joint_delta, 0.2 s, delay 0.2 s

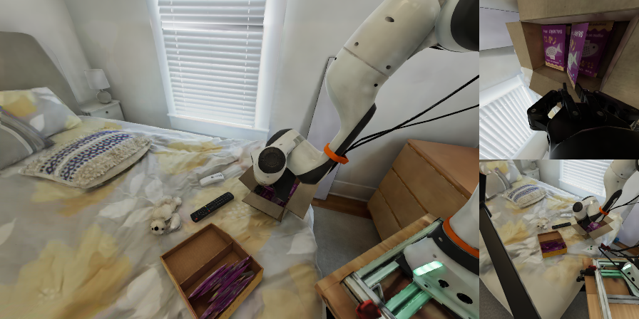R joints 37 31 0 -125 -79 142 71, 508 260 112, 54 -35 -77, -41 69 -60, 28. Camera 26 615 624, 74 -36 -56, -42 -91 4

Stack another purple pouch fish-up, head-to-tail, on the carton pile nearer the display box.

R508360547413549522386499
